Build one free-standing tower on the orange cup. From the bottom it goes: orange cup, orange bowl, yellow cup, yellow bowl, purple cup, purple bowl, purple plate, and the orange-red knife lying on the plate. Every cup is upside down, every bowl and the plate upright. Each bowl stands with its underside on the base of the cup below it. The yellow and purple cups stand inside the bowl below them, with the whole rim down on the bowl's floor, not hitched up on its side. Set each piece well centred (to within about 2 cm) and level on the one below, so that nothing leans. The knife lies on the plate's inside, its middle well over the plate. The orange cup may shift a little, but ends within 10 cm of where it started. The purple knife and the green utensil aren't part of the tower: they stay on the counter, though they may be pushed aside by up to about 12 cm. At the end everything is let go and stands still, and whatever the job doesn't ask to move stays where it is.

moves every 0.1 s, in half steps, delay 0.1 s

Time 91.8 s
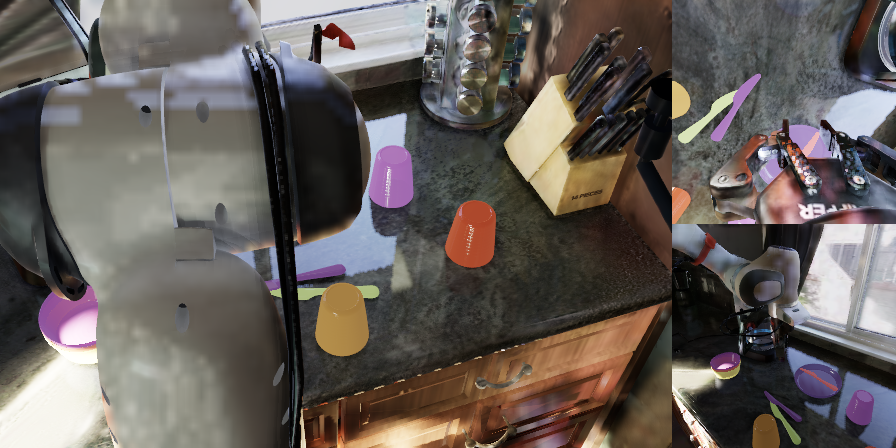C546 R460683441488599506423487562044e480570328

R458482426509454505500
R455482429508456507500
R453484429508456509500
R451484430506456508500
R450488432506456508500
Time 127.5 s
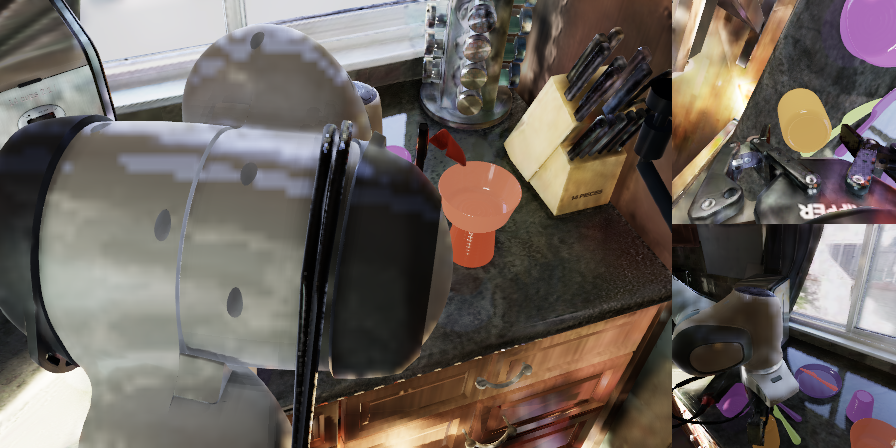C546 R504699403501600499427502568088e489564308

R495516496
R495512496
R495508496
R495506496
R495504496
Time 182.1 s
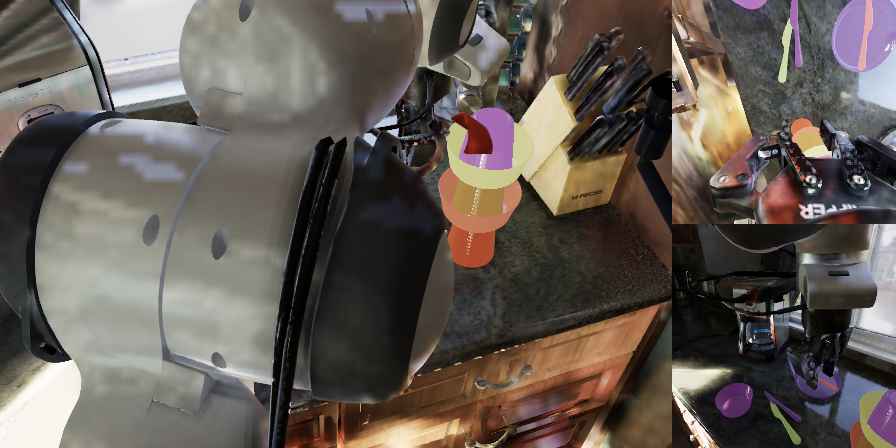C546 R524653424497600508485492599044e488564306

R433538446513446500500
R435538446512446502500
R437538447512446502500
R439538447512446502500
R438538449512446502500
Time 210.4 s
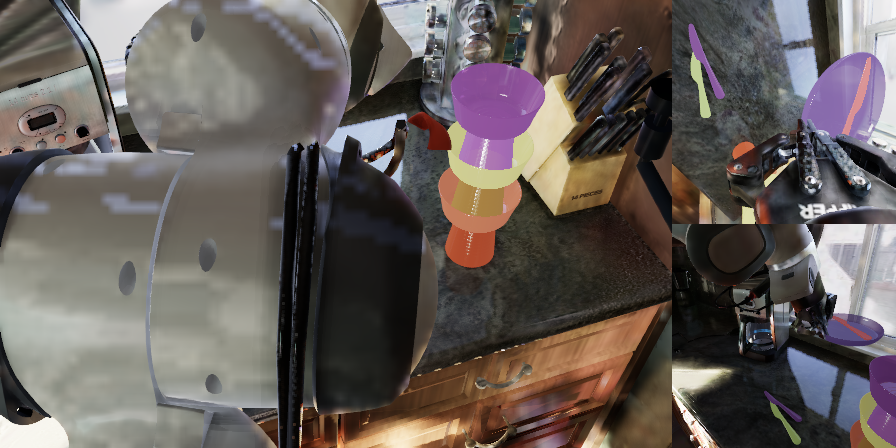C546 R503642448501586550503450586006e486563301

R570406444494542498495
R573424447494540498495
R575436448494538498495
R580450445494538498495
R584458445494538498495
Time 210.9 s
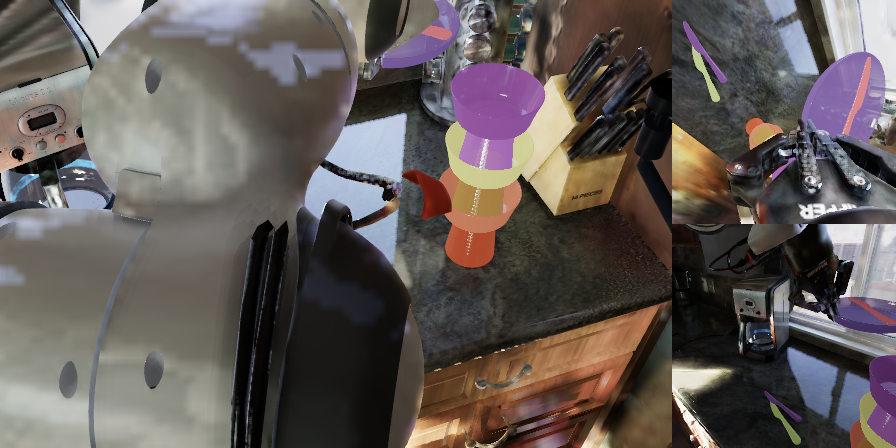C546 R515626441511587549523450584006e484563292

R585472443494538498495
R585480443494538498495
R577490447495534496495
R571496449497532497495
R549500459497524497495
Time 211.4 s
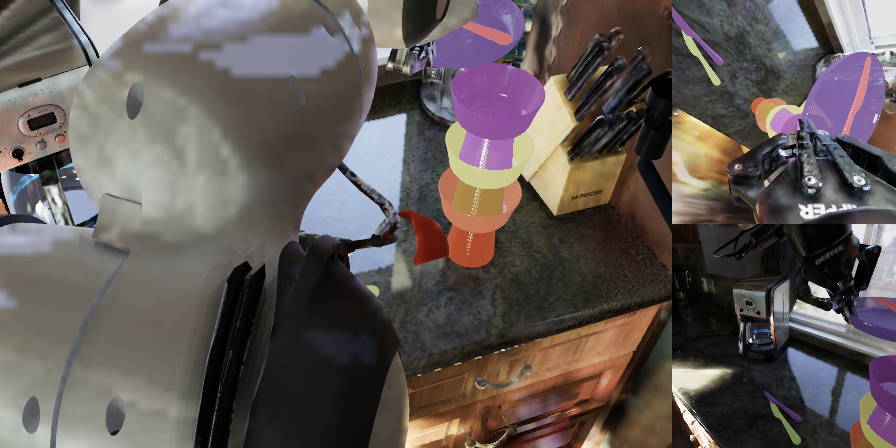C546 R530621434520587545538451578006e482564290

R542504461496522499495
R538508459496520499495
R531508461494518498495
R531510461495514496495
R528510463495510496495
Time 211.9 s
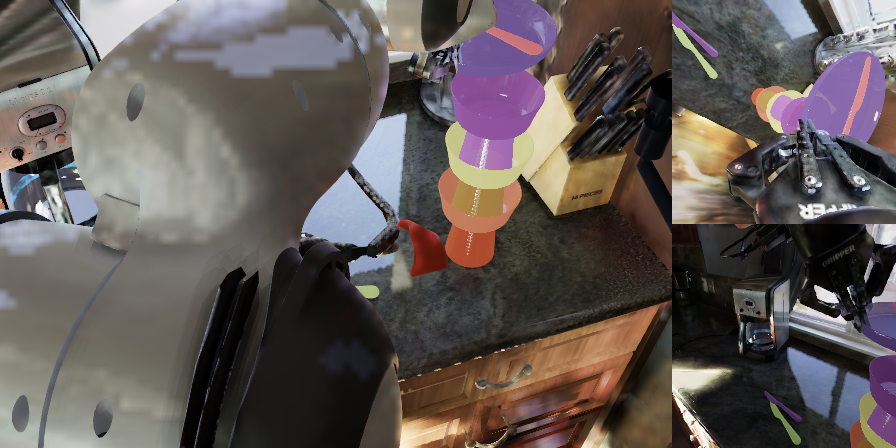C546 R536621431523587543545451575006e482564289

R526508464497510497495
R526508464497508497495
R527508467497508497495
R525508468497506497495
R525508468499506497495
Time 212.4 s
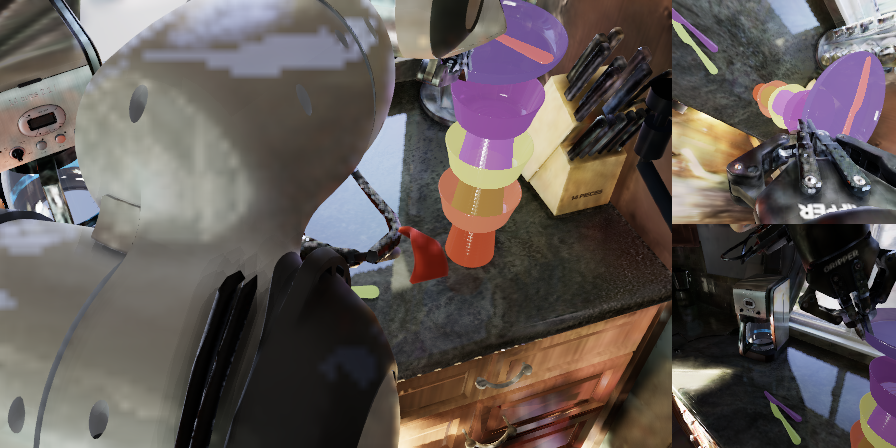C546 R539623429524588542547452574006e482564289

R524510470
R522508471
R519504474
R515502478
R513500479
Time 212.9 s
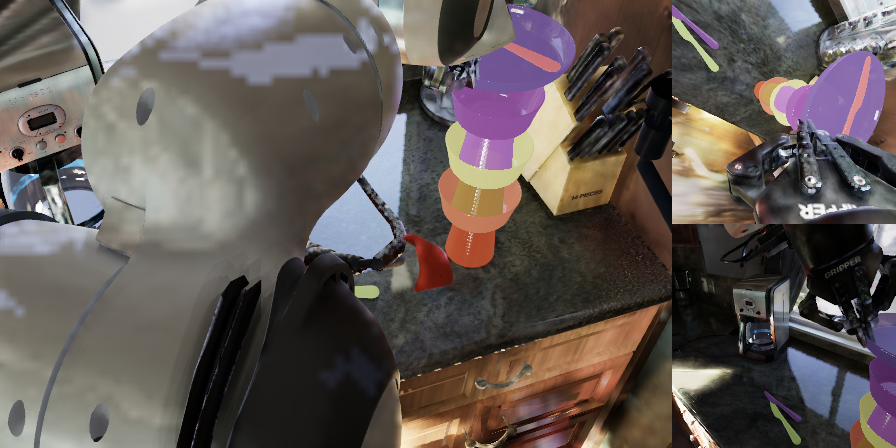C546 R541624428524588541548453574006e482564289

R512500481
R512500481
R510500482
R506500487
R500500494
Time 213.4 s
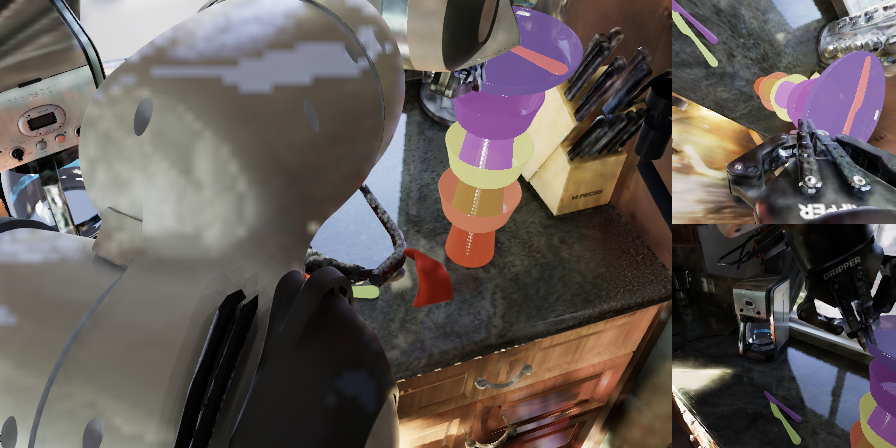C546 R543624425526588541548452574006e482564288

hold
R494502505
R496502505
R499500504
hold
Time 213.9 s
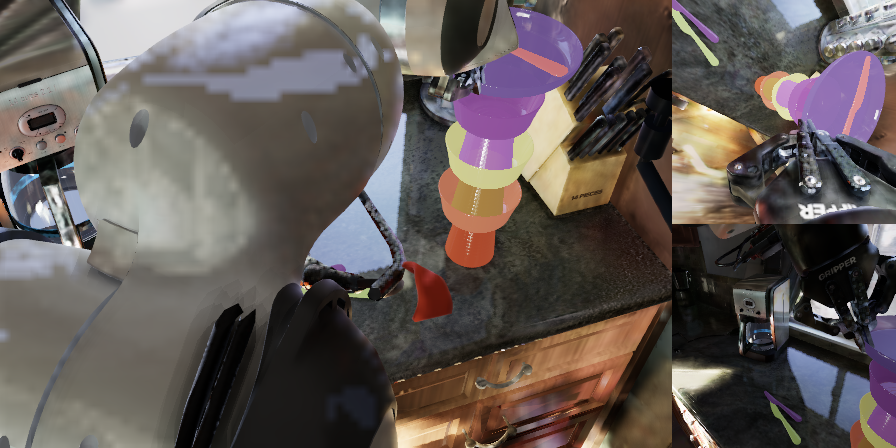C546 R542624425526587541548452573006e482564286

R503500503
R503500503
hold
hold
hold
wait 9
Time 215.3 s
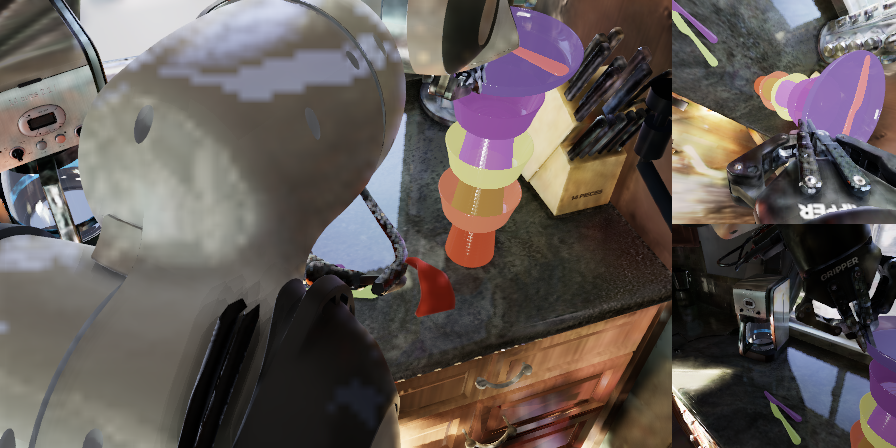C546 R542624425526587541548451573005e482564287

hold
R501512498
R503524499497500503495
R503522499
R503526497
R503526497
R501520498
R499520496
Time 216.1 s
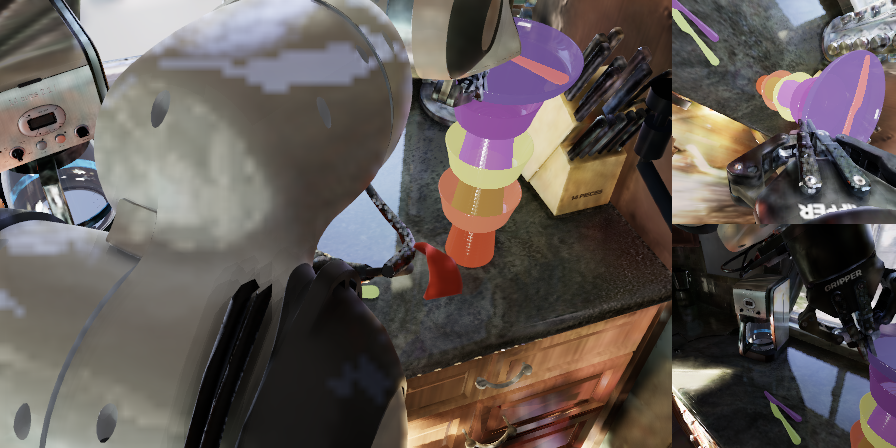C546 R543627426526588539549453574005e483564289

R497522495
R495518494
R496518492
R498518493
R498518493
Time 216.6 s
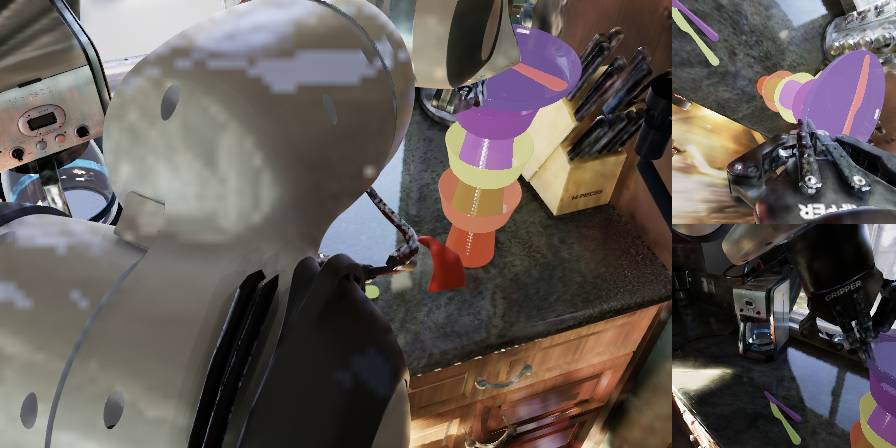C546 R543630426525589539549453574005e483564289

R498520493
R498516493
R498512493
R498508493
R498506493
